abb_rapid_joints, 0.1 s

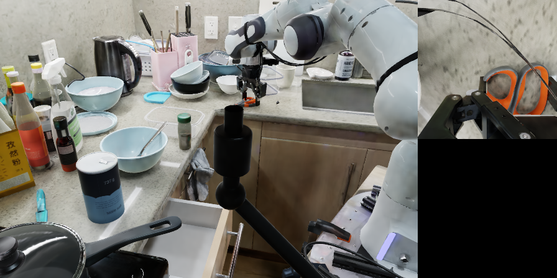R joints -28 66 -9 -52 7 118 -116, 660 -442 7, -1 -6 -100, -99 13 1, 68. Camera -28 641 523, 57 -67 -48, -76 -65 0
MoveAbsJ [-28.2,65.7,-8.8,-51.5,6.6,118.0,-116.0], vmax, fine, tool0;
g_MoveTo 68.3;

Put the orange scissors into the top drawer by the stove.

MoveAbsJ [-28.0,65.4,-9.1,-51.7,6.3,117.8,-115.7], vmax, fine, tool0;
g_MoveTo 28.3;
